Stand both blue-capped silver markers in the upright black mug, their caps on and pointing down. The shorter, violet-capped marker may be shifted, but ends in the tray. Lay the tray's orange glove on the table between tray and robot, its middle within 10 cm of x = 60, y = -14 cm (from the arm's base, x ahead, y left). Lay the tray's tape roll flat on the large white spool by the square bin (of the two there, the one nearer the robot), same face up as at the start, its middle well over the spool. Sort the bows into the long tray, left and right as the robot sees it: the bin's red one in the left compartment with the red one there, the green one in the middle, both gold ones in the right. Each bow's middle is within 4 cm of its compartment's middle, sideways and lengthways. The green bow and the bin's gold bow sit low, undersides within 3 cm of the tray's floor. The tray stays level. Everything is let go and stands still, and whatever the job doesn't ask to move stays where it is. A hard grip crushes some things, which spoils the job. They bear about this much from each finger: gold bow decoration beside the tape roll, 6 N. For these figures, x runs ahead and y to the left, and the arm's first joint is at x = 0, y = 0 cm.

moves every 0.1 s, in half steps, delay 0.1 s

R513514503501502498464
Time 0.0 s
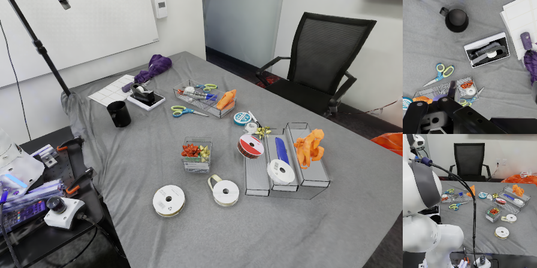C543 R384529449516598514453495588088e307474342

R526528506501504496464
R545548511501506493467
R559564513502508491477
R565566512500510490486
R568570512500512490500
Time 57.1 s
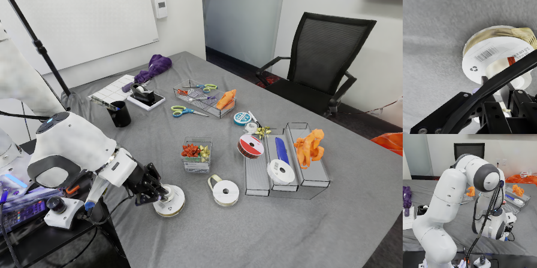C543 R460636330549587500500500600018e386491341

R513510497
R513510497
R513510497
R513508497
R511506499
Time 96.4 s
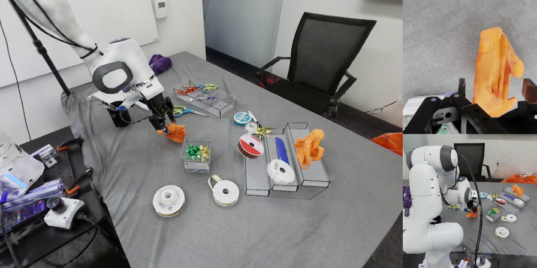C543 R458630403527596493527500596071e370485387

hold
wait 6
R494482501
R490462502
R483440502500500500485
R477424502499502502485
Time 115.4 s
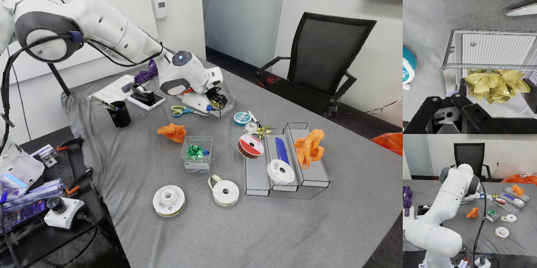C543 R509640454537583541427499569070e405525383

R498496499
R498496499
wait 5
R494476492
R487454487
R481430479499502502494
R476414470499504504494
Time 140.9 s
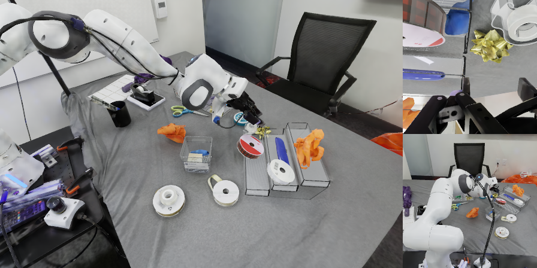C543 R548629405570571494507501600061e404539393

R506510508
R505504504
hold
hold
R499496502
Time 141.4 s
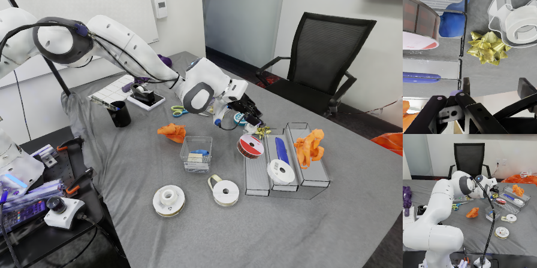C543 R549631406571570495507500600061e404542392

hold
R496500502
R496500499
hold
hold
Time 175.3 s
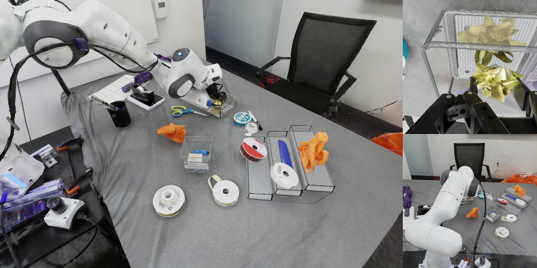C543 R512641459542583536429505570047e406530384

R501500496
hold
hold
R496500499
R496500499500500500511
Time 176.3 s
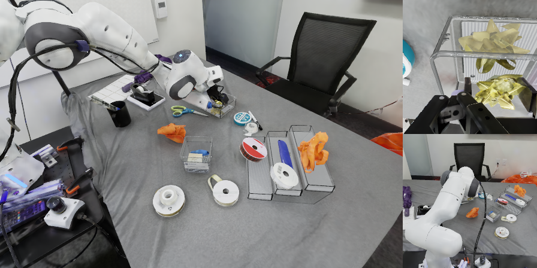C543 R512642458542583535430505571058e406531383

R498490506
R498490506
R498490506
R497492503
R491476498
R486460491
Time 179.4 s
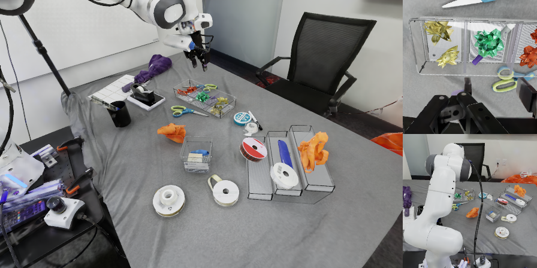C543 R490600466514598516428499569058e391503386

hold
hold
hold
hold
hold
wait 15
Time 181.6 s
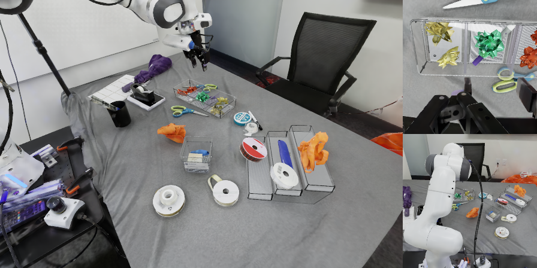C543 R489599466514598516427500569058e390502386

done
